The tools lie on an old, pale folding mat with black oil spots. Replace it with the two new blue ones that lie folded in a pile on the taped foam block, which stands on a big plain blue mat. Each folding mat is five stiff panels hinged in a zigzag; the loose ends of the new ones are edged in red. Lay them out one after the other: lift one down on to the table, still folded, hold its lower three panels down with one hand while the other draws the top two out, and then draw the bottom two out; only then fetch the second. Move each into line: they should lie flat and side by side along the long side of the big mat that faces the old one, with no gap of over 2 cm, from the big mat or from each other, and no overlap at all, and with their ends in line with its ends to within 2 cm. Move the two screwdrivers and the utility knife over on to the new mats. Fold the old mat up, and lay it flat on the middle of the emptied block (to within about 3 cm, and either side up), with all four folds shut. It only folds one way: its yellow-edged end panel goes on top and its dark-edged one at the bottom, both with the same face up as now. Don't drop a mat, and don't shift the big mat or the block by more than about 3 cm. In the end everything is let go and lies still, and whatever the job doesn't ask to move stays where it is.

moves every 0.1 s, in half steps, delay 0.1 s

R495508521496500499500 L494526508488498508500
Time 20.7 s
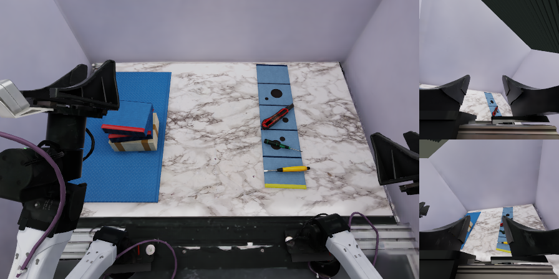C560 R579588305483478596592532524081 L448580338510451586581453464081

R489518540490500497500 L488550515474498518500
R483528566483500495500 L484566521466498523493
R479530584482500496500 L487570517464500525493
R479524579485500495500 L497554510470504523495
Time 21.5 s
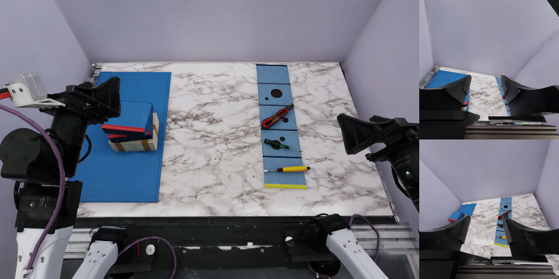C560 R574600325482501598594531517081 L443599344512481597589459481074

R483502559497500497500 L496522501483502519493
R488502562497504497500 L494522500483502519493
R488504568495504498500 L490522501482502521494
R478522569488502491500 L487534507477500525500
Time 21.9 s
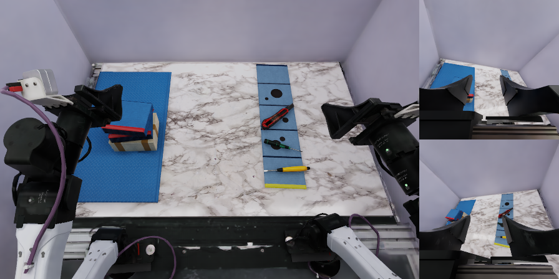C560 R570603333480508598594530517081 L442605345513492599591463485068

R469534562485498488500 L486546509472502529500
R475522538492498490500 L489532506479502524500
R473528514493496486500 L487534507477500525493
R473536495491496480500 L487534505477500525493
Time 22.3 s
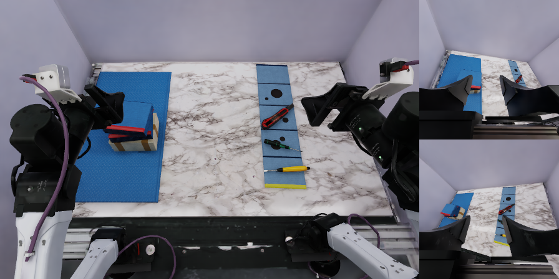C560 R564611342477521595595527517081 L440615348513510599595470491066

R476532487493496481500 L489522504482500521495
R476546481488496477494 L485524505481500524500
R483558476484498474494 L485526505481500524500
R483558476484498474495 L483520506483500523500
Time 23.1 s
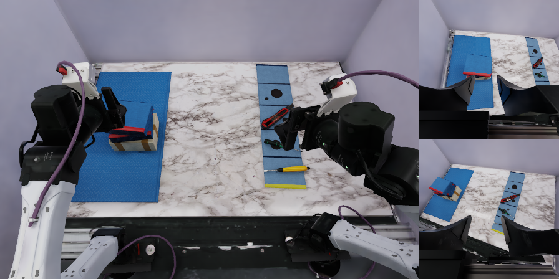C560 R550626335468541585595511531075 L437633352509541591599486497054

R500536487491506486495 L487498505495498517500
R502528487494506489495 L489492504497500516500
R498524488494504489500 L489490506499500515500
R497524491494504489500 L492490507498500513500
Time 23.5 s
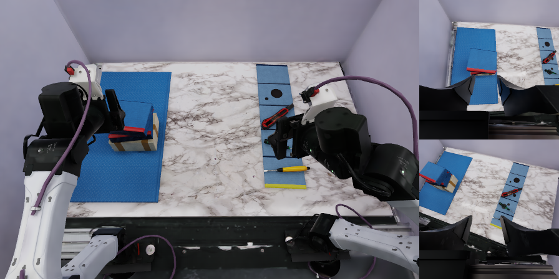C560 R547633332469549581594505533071 L435638352505549587600492499054

R502520493495506491500 L496488506500500511500
R504516494497506492500 L498482505501500510500
R504512494498506494500 L498480507503500509500
R505512496498506494500 L498480507503502509500
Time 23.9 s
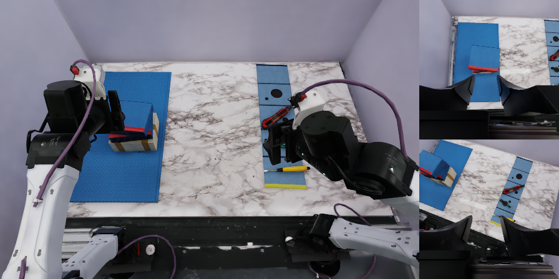C560 R545636331470554579594502535071 L434641353503554584600496500054

R502514495498504494500 L498480507503502509500
R506510498499504496500 L498478507505502507500
R508506499501506497500 L500472506506502506500
R511500500502506499500 L502468506508502506500
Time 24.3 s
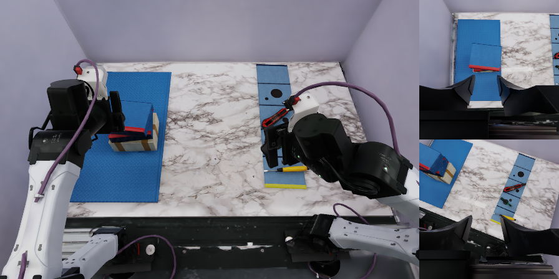C560 R543638330470556577593500536071 L433643353502557582600498500054

R511500502502506499500 L502466506510502505500
R511498502502508499500 L502468506510500505500
R511498502502508499500 L502468506510502503500
R510498503502506499500 L502470506510502503500
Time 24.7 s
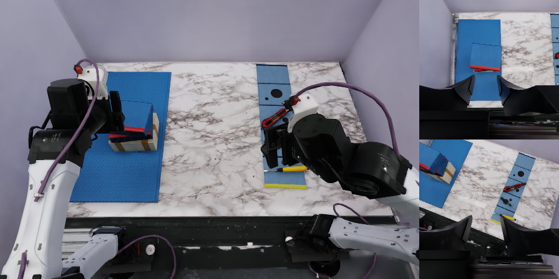C560 R544638330471557577594500535071 L433642353501557582600499500054

R507498502 L501478504507500502500
R504498501 L501490502
R504498501
hold
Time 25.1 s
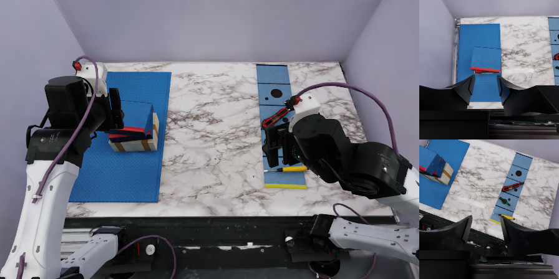C560 R545638330473556578594499533071 L433639354501554584600500499054

hold
hold
R474508511493498509500 L491504510499490496500
R449518524485496516500 L483512517495478493500
R431526533478494523500 L478516523492472490500
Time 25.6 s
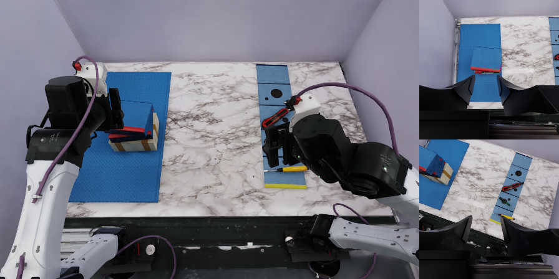C560 R544639330473557578595500533071 L433639354500554584600500500054

R410528540474492528500 L473524526489466487500
R398526541474490535500 L471528525489464487500
R397516539475488538500 L471526521489462487500
R393510540477488542500 L468528518486460486500
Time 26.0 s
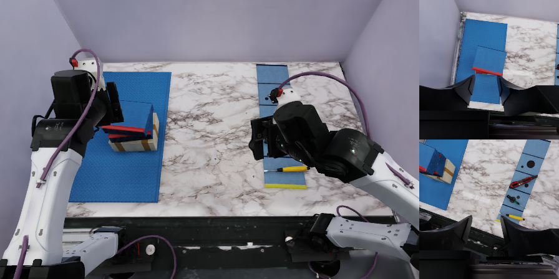C560 R536646336470565570594510531071 L430642358491558581599497513054

R392506543476490545500 L466528518486458486500
R394500542479490543500 L465532515485460486500
R391494545479490543500 L464538511485458486500
R389488546480490545500 L461538510482458485500
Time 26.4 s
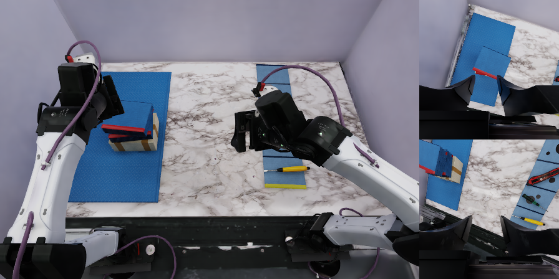C560 R525654341461571559592526529071 L427644362482562576595493529054

R393482546481490547500 L463536509483458487500
R394486548481490547500 L459536510483456487500
R392486549480490545500 L458538507483456487500
R394484548482490545500 L459538504483458487500
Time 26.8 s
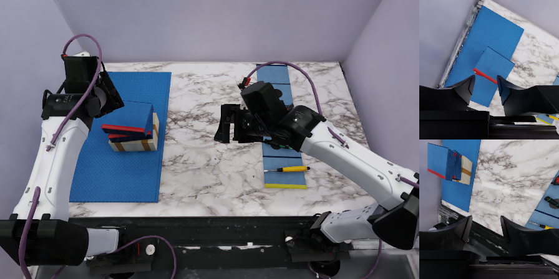C560 R513658346451572549587542526071 L424647366474567569589490544054

R392484549480490545500 L456538503483456487500
R394486548480492545500 L459538504483456487500
R400480548482492545500 L460538501483456487500
R399482549480492545500 L458540502481456488500
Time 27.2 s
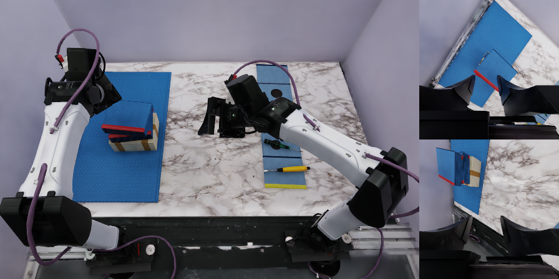C560 R501663352442571539581556519071 L420651370467572561580487559054

R399482549480490545500 L458542500481454488500
R400480548480490545500 L459540498481456488500
R400484548479490543500 L458542496481456488500
R402484548479490543500 L457542494479454488500
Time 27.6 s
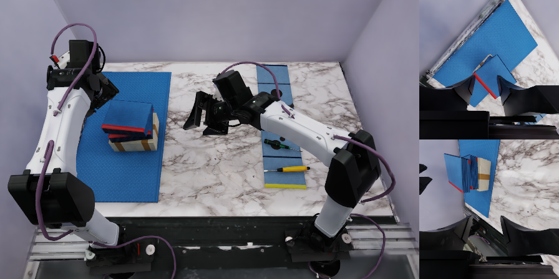C560 R488668358432567530572568512071 L416654374462577551568486572054

R406480546481490543500 L459538493479456488500
R406484546481490543500 L459542493479454488500
R406486546479490543500 L458544489476454487500
R413484542482490540500 L461542486477456489500
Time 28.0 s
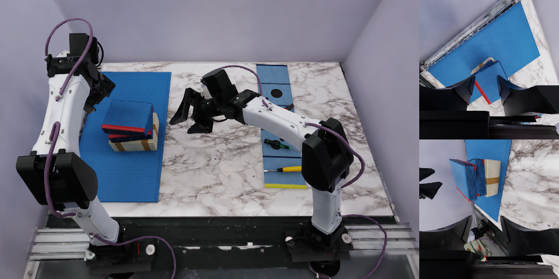C560 R476672364424561521563578502071 L412658377459582540554486583054

R417486536486490537500 L459542487477456489500
R425486529488490532500 L462542482477458489500
R430482525494490530500 L464538481477460489500
R442478516497490527500 L468534475478466493500
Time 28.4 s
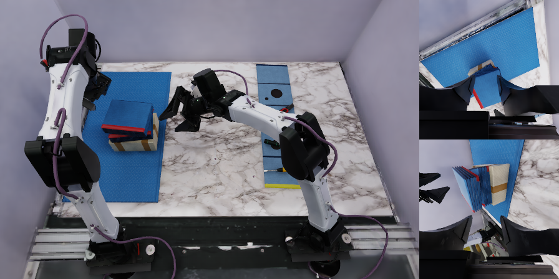C560 R466676370418554516554584494071 L409661381458586530539487591054

R452482509499492522500 L474532473478470493500
R456482503502490518500 L477530470478472493500
R456480501504490518500 L475528473481474494500
R458482500505490515500 L475528473479476495500
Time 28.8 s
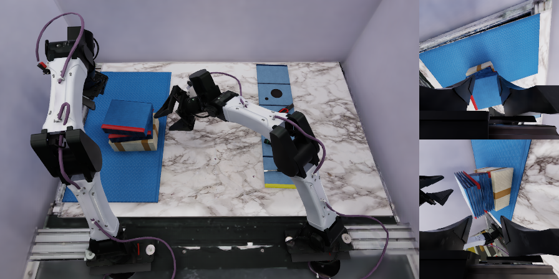C560 R461679372415551515551586491071 L406663383458588523528489595054

R464484500505490515500 L477530470479478495500
R466484501505490513500 L479526471481480494500
R467484503505492513500 L480528469479482495500
R467484503505492513500 L480526469481482494500
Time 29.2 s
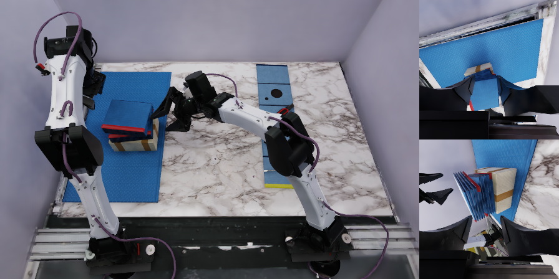C560 R458680373415550514550586491071 L405664384458589518521490597054

R472484499505492513500 L483524470482484496500
R476480498507490513500 L486524467482486496500
R481476500507492513500 L490522465482490498500
R481474500507492513500 L489518468484490497500
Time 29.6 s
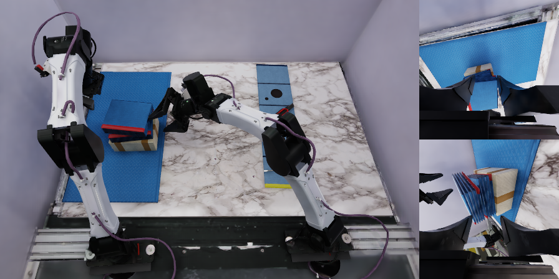C560 R457681373415550513549586490071 L404665384458590515517491598054

R481474500507492513500 L489518470484492497500
R483476500507492513500 L489518470484492497500
R485478499506492511500 L489518474487494498500
R489484498505492507500 L493514479489496500500
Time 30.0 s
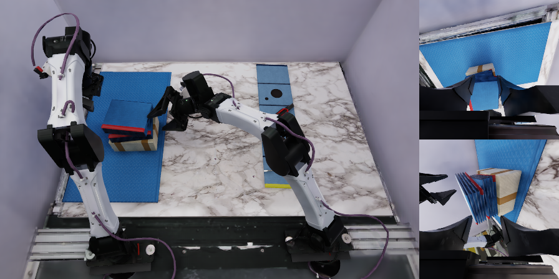C560 R455679373413547513546588493071 L403667382459591510515495599054

R492492496501494504500 L497508486494498500500
L501506491
R503504497 L501506496
R504506499
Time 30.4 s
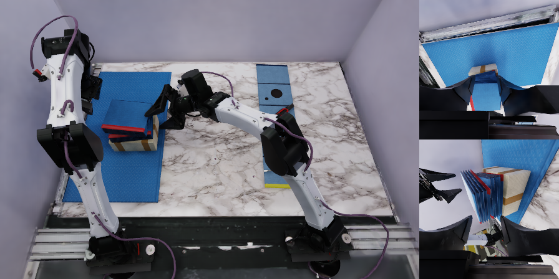C560 R454677373411544511544590494071 L402667380459591508513498599054

R504508499
R504506501
R504506501
R504506501
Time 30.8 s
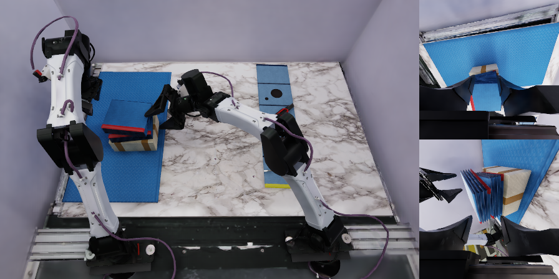C560 R454677373411544511544590495071 L402668380459591507513498599054

R504506501
R502506499
R502506499
R490506501 L506528498497500499500
R477508502499504498500 L509558495495502498500
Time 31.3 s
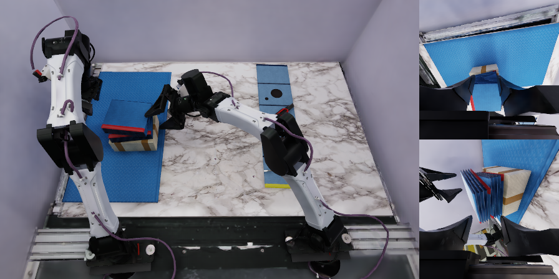C560 R454677373411544511544590495071 L402669380459591506513500599054

R477506502 L509552497
R470500500 L510524509508500499500
R466490499 L514492522522500501500
R469484507 L523482517521500499500
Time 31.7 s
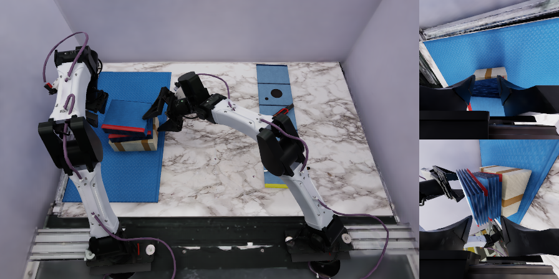C560 R451680372412545511545589495071 L403681376461592496513509599054

R477486506 L534474511518502496500
R489494504496506499500 L541462515516502492500
R495496504495506498500 L548458510516502490500
R496496506496506499500 L551458507512502487500
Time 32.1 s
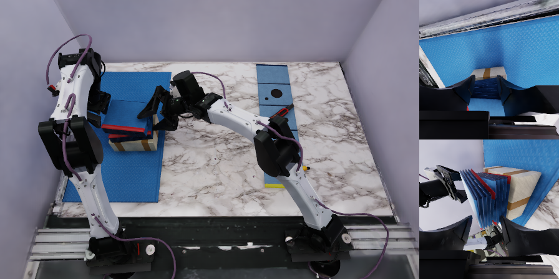C560 R448678372411545511545589497071 L405683377461592498513508599054

R496496506496506499500 L553454505512500485500
R496494506 L548454504512502487500
R496492506 L549454502512502485500
R497492503 L549456502510502486500
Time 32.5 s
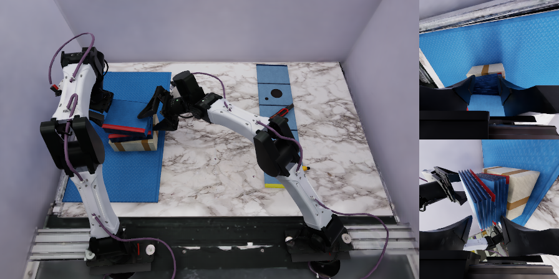C560 R448679373412545512545589495071 L407682377462593499512506599054

R499494503 L551456501509502484500
R500496500 L549456502510504486500
R506494498 L545460501510504486500
R512492498 L539464501509504488500
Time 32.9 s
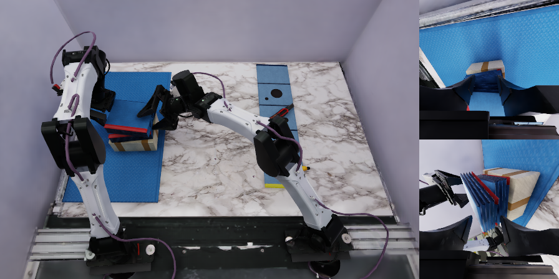C560 R448678373412545513545589493071 L410681377464593499512506599054

R511494496 L536464500509502488500
R511494496 L536464500509502488500
R511494496 L534464501509502488500
R510488499 L530464502509504490500
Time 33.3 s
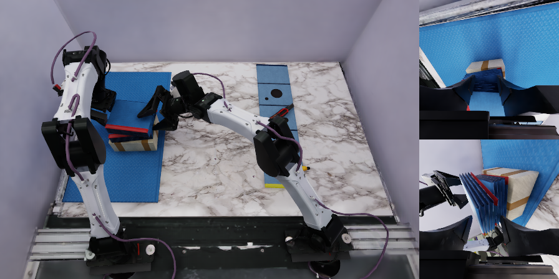C560 R448679373412546513545589493071 L411681377466594499512505599054

R510488499 L520468502509502495500
R509488497 L509480501508500497500
R508486497 L498494501
R505478496505498502500 L494506502
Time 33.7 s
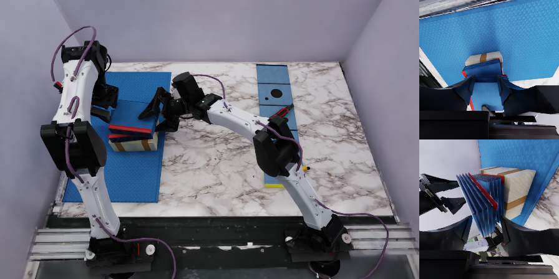C560 R448681372413547512546588492071 L415675377470595504514500599054

R504472499506498504500 L492514503
R502474499506498504500 L492514503
R500476500506498504500 L492512501
R501484502 L492514501
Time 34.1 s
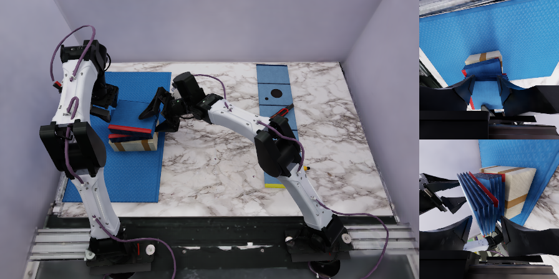C560 R449679372412547512546588492071 L416675377470595505514499599054

R499494503 L493514498
L493512498
L494512500
L494510500
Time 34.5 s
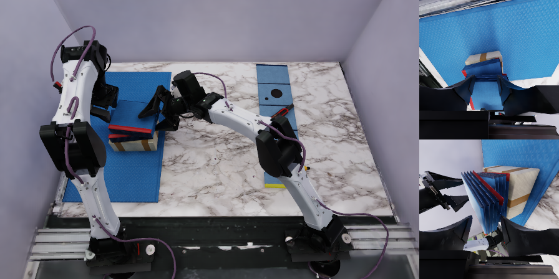C560 R449677372412546512545589494071 L415675377470595504514500599054

L494508500
L496508499
L498508501
L498506501
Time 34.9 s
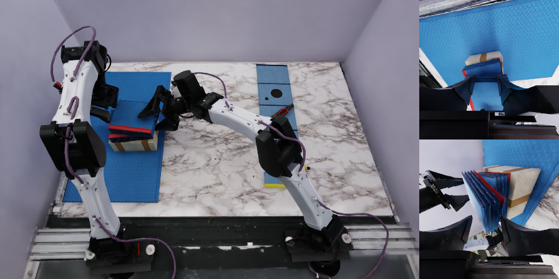C560 R449677372412545512545589494071 L415676377470595504514500599054

L498506501
L498504501
L500504500
hold
hold
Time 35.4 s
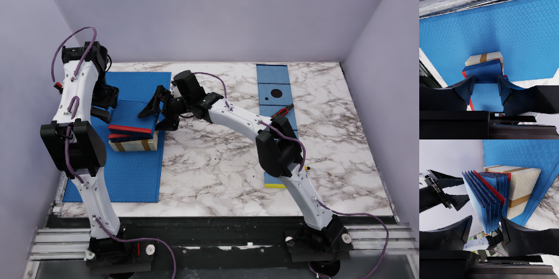C560 R449677372412545512545589494071 L415676377469595504514501599054

hold
R501504502
R500506500
R500508500499500498460
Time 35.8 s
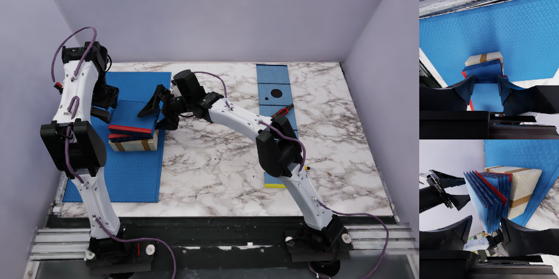C560 R449676372411545512544589495071 L415676377469595503514501599054

R500508500499500498460
R500506500499500498460
R495502498500500500460 L508500499
R495502498500500500460 L508500499
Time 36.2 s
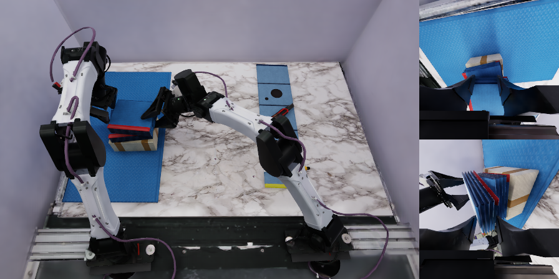C560 R449677372412546512545589494047 L414676377468595503513501599054

R495502498500500500460 L506498500
R495502498 L504498501
R497502499 L504498501
L503498503
L503498503
L503498501
L503498503
L503498501
L503498501
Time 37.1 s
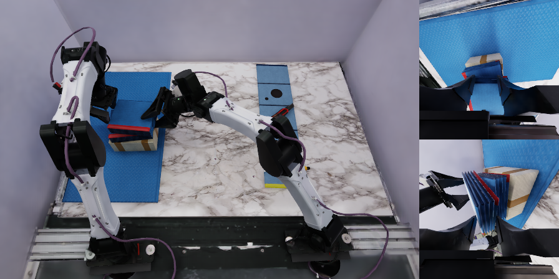C560 R449677372412546512545589494047 L414676377468595503513501599054

L503498501
L503498501
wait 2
R499488503501500502490 L482474504506500504500
R498476501500500506490 L464450506510500509500
R500470500500500506490 L456438507512500511500
